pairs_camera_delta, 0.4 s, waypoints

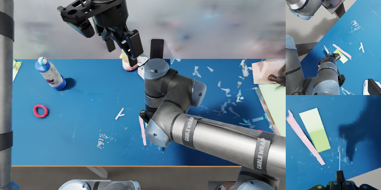R 51 136 835, 4 71 71, 93 23 -28, 2. L -53 -98 536, 12 61 78, -68 -52 52, 88. Camera 913, -1 -49 -87

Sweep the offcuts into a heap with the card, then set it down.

R: position x=+3 y=-3 z=-10 rotation rx=+2.1 ry=-1.4 rz=+4.6 grip=-1 | L: position x=+0 y=+0 z=-1 rotation rx=-0.3 ry=+0.3 rz=+0.0
